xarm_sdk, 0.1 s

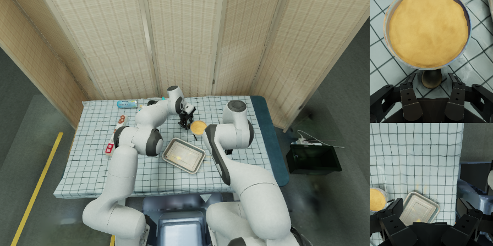R 337 -244 316, 2 -2 -100, -100 -3 -2, 85. L 640 -71 24, -22 -30 -93, -81 58 0, 50. Camera -138 -46 1253, 54 0 -84, -2 -100 -1
right.set_servo_cartesian([336.8, -244.0, 315.6, -178.7, -1.3, -88.3])
right.set_gripper_position(849)
left.set_servo_cartesian([640.4, -70.5, 24.3, 179.8, -21.6, -125.7])
left.set_gripper_position(499)

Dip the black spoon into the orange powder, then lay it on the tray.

left.set_servo_cartesian([640.3, -70.6, 24.0, 179.9, -21.7, -125.7])
left.set_gripper_position(457)
